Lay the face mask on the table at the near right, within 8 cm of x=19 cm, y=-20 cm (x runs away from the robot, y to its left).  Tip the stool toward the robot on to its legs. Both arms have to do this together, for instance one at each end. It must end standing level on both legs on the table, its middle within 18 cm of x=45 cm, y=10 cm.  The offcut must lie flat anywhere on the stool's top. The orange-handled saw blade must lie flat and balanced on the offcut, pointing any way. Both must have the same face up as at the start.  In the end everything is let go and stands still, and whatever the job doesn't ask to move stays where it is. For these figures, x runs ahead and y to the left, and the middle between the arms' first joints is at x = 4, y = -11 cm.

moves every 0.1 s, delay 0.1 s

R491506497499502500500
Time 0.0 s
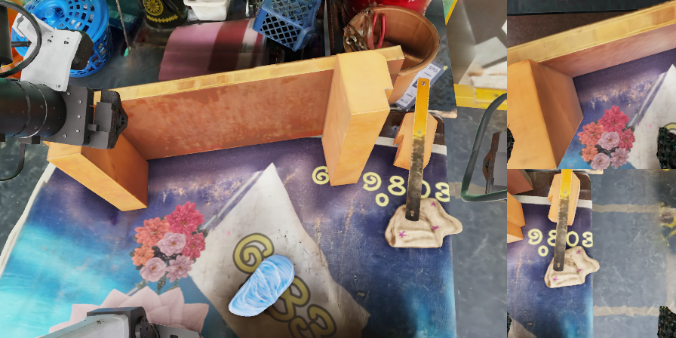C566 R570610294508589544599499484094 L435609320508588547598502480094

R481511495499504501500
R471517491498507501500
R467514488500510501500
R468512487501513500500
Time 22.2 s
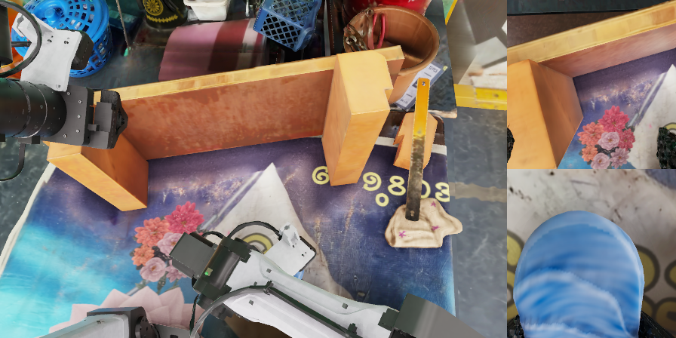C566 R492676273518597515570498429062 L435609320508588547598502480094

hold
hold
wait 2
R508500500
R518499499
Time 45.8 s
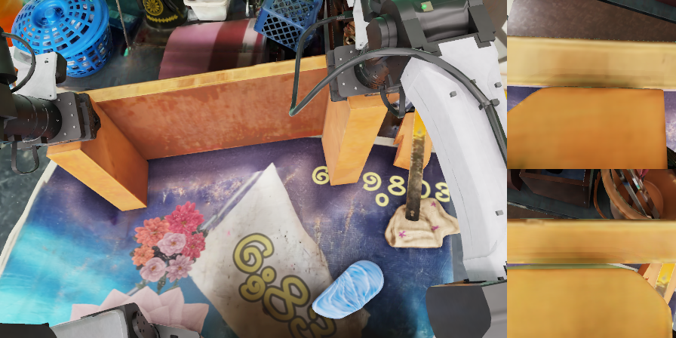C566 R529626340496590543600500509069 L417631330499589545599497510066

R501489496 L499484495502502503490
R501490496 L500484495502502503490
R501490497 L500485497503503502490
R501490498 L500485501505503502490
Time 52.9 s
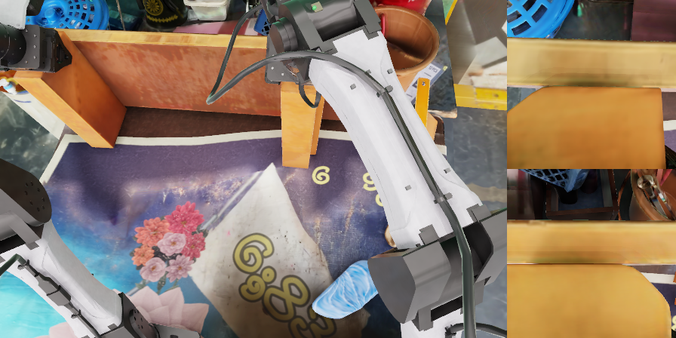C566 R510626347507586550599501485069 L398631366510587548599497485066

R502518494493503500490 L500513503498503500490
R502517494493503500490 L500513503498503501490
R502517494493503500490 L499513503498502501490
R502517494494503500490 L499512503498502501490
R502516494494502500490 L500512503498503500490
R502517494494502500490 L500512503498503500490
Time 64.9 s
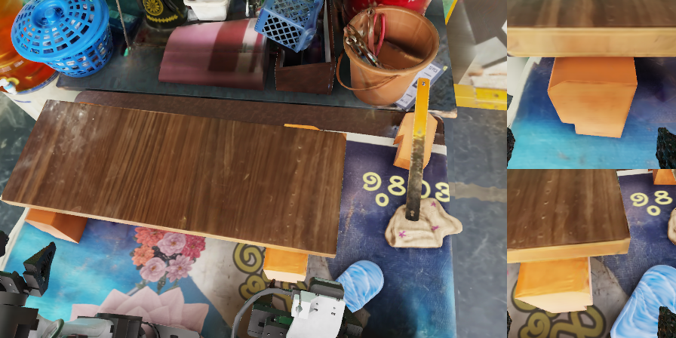C566 R506647266511559580596513477094 L384662291515551585598503481093

R550493521490500487500 L501494494496501497500
R546499523489498487500 L500497495496500498500
R539505524489496488500 L498498495496500499500
R531511526488494489500 L497499495496500500500
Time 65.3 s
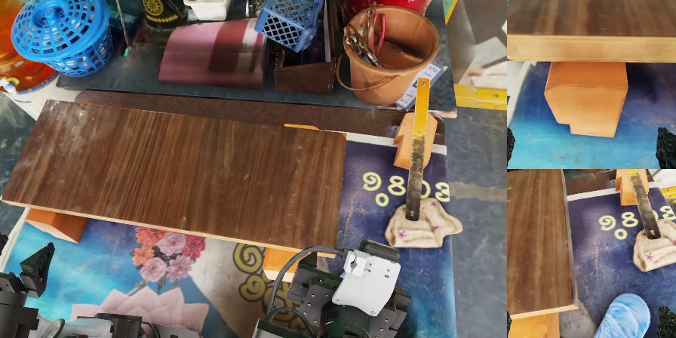C566 R522640275519562576594512468094 L385660291517551584598501480093

R524514528488492491500 L497499495496500499500
R518515531488491494500 L497499496497500500500
R513515533489489497500 L498500497
R510516535490489499500
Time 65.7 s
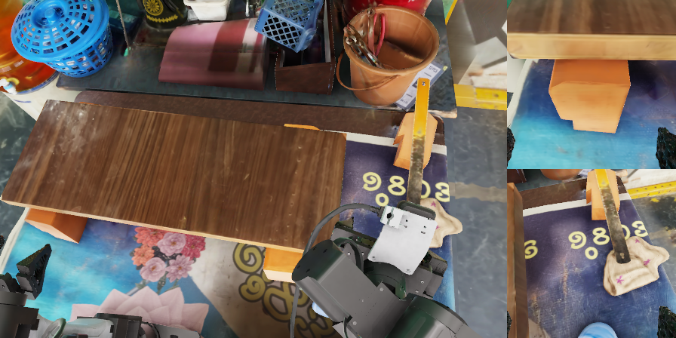C566 R534640285527567570592503461094 L384660290517553583598501480093

R508518536491488500500
R506520538491489501500
R505521540491489501500
R505520541493490503500
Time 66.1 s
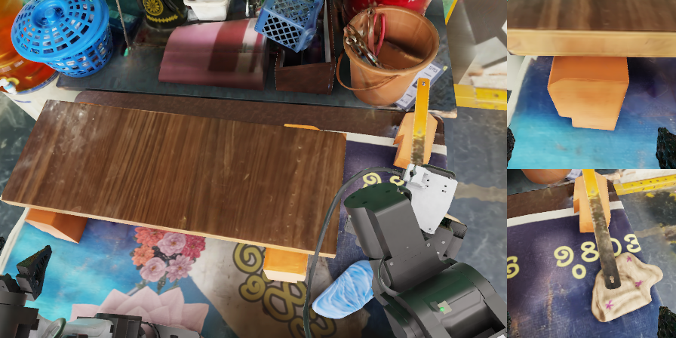C566 R543643295528572564592500460094 L385660290517554582598500480093

R505515543495491504500
R505508546499492506500
R505506549500493506500
R506509548500493506500
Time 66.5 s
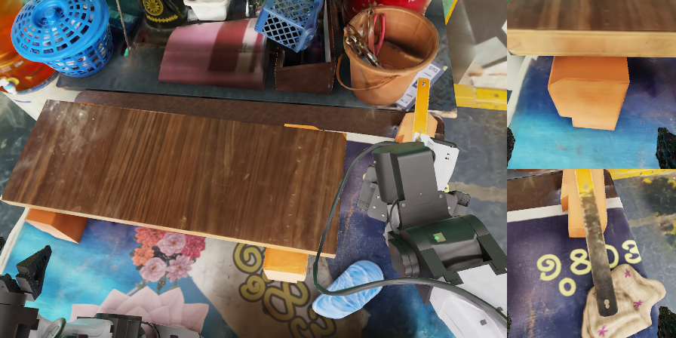C566 R549650306528578556592496460094 L384660290517554582598500480093

R507512547499494505500
R509514546499494505500
R509515545499495505500
R504510534501495505500
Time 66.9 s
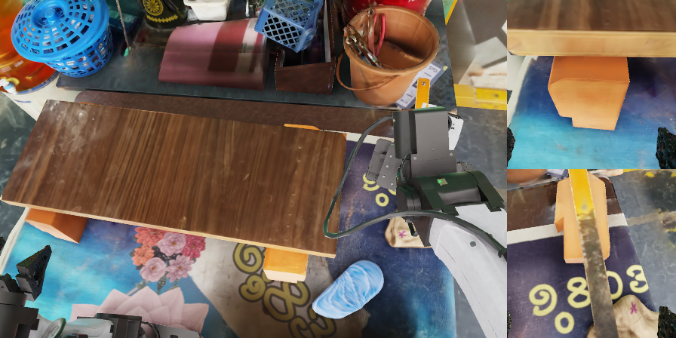C566 R554655318527581552591496459094 L384660290517554582598500480093

R503510530501495505500
R503510527501495505500
R505512528500496505500
R503511523501496504500
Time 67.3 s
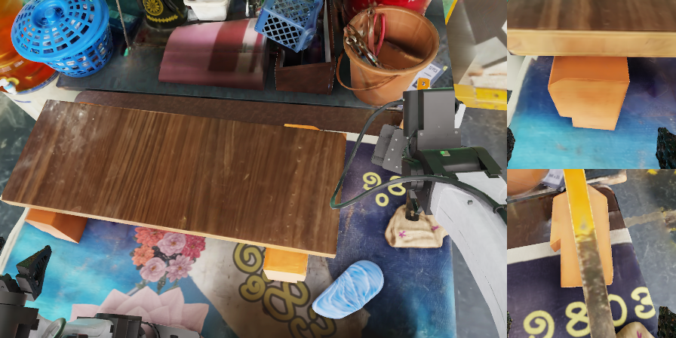C566 R558659325526583550591497459094 L384660290517554582598500480093

R501510520501495504500
R500508518501495504500
R501508518501496504500
R501508517501496504500
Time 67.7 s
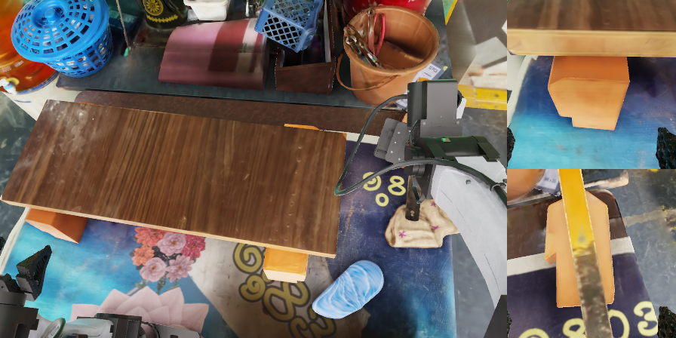C566 R560662329525584549591496459094 L384660290517554582598500480093

R500508515501496504500
R501509515501496504500
R501509515501496504500
R500508514501496504500
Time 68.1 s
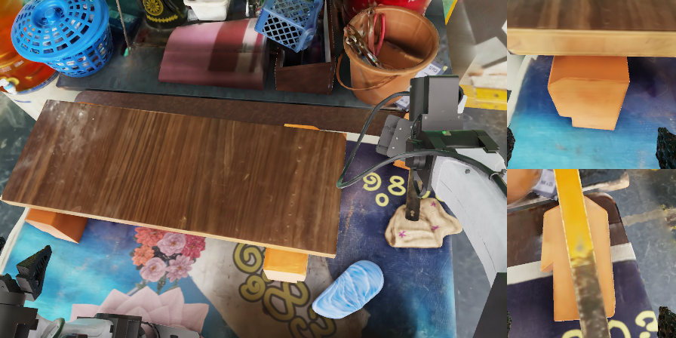C566 R561663331525584548591497458094 L384660290517554582598500480093

R498506512501496504500
R497504510502496504500
R497503509502496504500
R497504508501496504500
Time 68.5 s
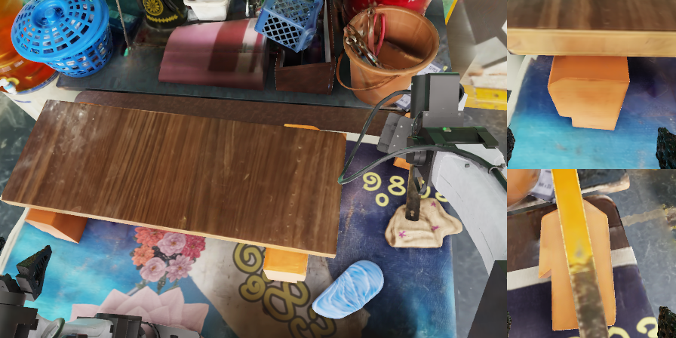C566 R562664332525584548591497458094 L384660290517554582598500480093

R497504508501496503500
R497503507501496503500
R497502505501497502500
R498500503
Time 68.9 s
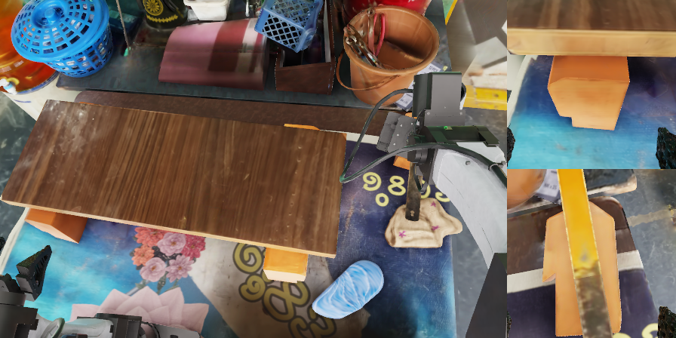C566 R561665333522585549592499460094 L384660290517554582598500480093

hold
hold
hold
hold
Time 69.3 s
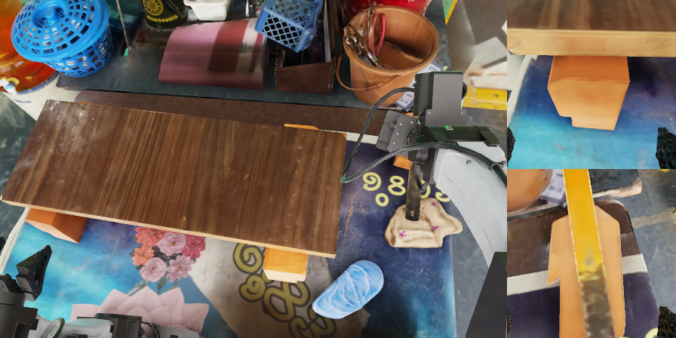C566 R561665334521584550592500461094 L384660290517554582598500480093

hold
R503507504
R504513509
R506521515500499500500
R506525519
R506525521
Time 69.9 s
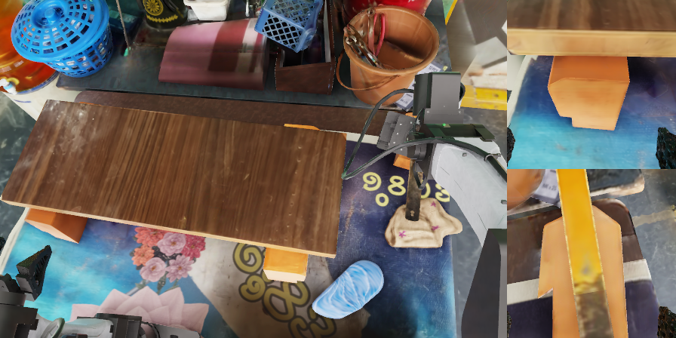C566 R563670336521585548592499461094 L384660290517554582598500480093

R506523522
R504518519
R504513516
R503511514
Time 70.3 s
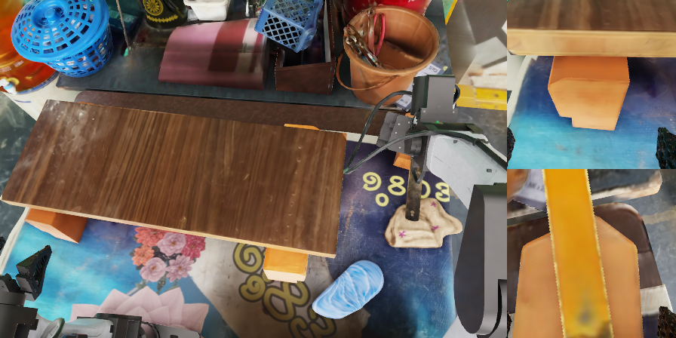C566 R565679342521585548592499461094 L384660290517554582598500480093

R503510512
R502507508501499500493
R500504504501499500493
R499500502501499500489
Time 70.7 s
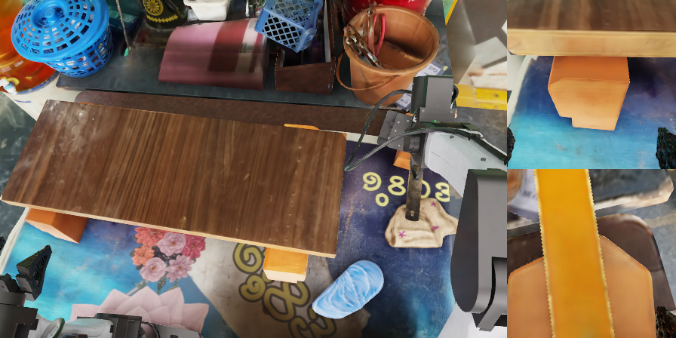C566 R566682345521585549592499462090 L384660290517554582598500480093

R499500501501500500492
R499501500500500500460
R499501500500500500460
R499501499499500500460
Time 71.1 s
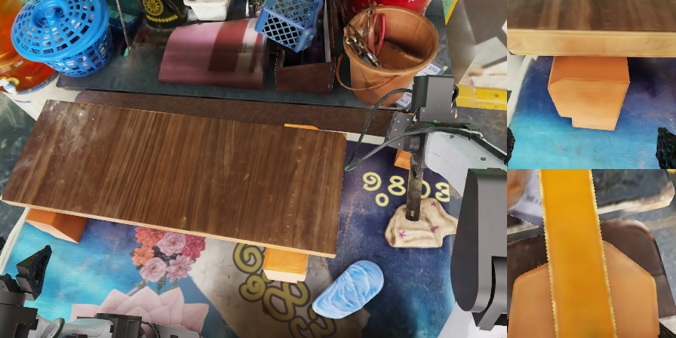C566 R566682346520584550593500462065 L384660290517554582598500480093

R499501499499500500460
R499501499500500500460
hold
R500498499
R500496498
R501491496
R501486493
R501482488
R501478482
